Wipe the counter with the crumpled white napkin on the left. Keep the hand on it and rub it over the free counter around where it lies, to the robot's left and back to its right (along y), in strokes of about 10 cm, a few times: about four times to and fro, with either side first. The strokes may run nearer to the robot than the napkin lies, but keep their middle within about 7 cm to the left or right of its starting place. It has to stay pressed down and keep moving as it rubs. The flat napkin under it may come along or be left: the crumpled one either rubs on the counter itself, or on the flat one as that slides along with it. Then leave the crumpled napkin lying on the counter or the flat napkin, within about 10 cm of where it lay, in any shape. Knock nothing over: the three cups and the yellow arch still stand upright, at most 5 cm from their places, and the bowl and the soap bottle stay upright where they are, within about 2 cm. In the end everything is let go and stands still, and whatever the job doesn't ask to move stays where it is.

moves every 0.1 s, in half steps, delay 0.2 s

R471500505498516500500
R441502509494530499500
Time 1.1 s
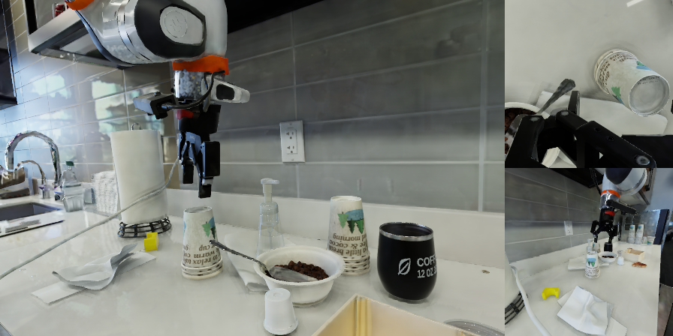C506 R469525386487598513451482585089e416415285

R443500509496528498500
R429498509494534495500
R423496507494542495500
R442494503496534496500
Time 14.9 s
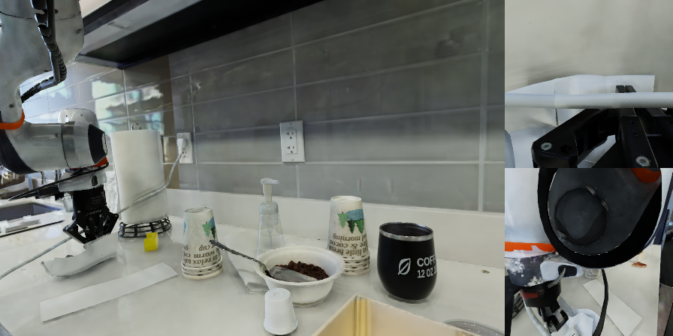C506 R398566425500600504553497584005e426432330

R583520383490498501496
R573520388488498501514
R573520384490498501500
R571520380490498501500
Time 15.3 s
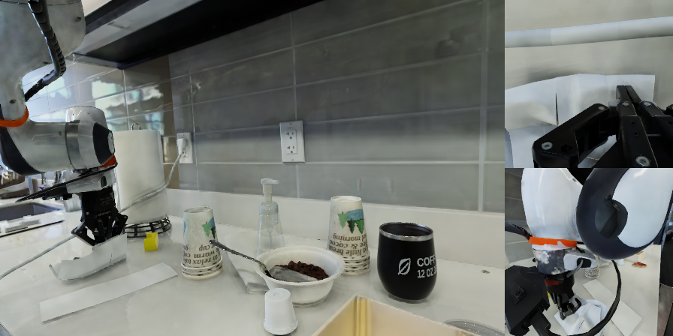C506 R407566419500600505554496584004e427429325

R574520374490496501492
R563520383488496501486
R523520424488496501490
R485520468490498501500
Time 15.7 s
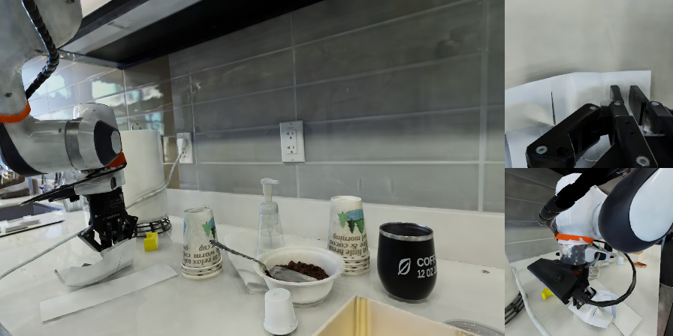C506 R416566410500600505554496584011e427425319

R453520506490498503500
R447520513490498503500
R433520532490498503500
R427520548490498503496
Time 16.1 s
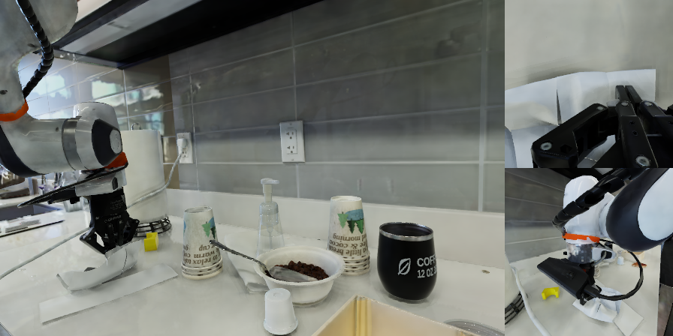C506 R417566407501600504554496584005e426424318

R424520559492500501514
R437520550492500501500
R437520554492500501500
R437520556490500501492
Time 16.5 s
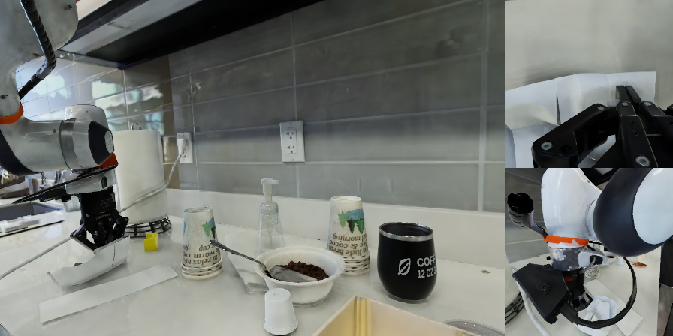C506 R408566414501600504553496585009e426427323

R428520564490500501486
R439520555492500501489
R479520514492502501500
R521520474492502501500
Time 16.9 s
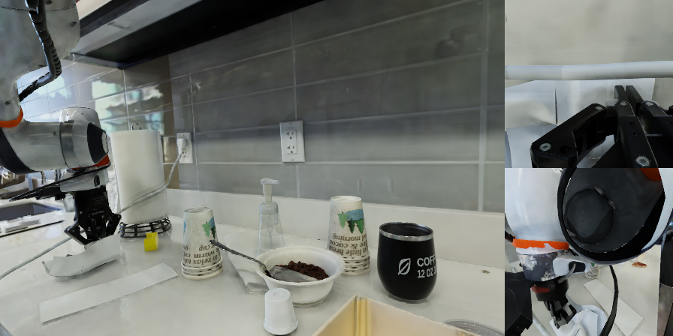C506 R399566423501600503553497585006e425430329

R550520440492500501500
R554518435492500501500
R570520414492500501496
R578520397492500501514
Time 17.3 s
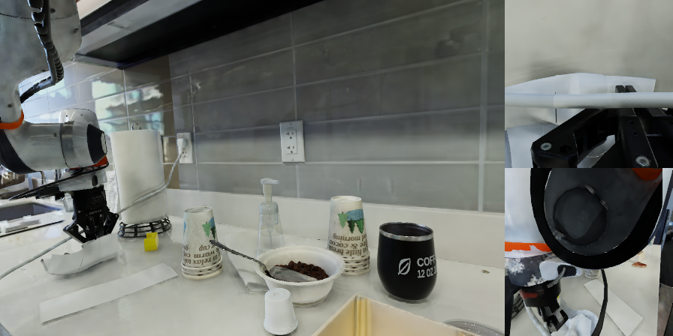C506 R398566425500600503553497585005e425432330

R583520383492498501500
R572520390490498499500
R579488379488498499492
R586456373488498501486
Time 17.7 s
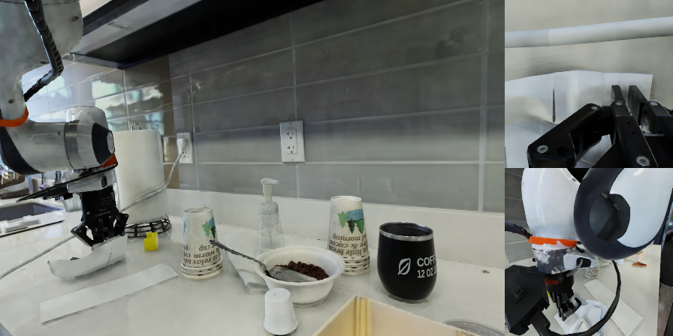C506 R407566419500600505554496584016e426428325

R568408394490496501540
R547360422494496499540
R519372452496496498540
R499404464498496496540
